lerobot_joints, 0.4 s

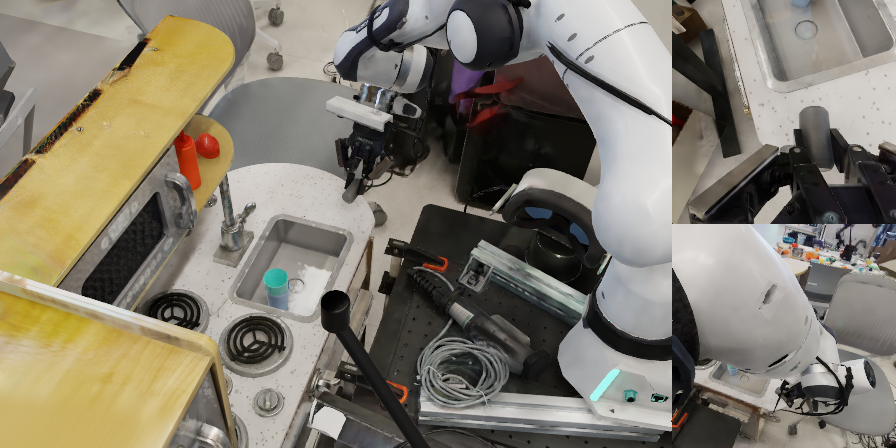R joints -41 66 -2 -76 30 118 43, 519 -349 59, 7 53 -84, 97 -24 -7, 27. Camera 174 659 1043, 25 -65 -72, -93 -36 0
{"j1.pos": -41.3, "j2.pos": 66.0, "j3.pos": -2.0, "j4.pos": -75.6, "j5.pos": 30.3, "j6.pos": 118.0, "j7.pos": 42.6, "grip.pos": 31}

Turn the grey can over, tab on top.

{"j1.pos": -47.0, "j2.pos": 85.8, "j3.pos": 3.0, "j4.pos": -46.9, "j5.pos": 30.5, "j6.pos": 102.0, "j7.pos": 39.5, "grip.pos": 0}
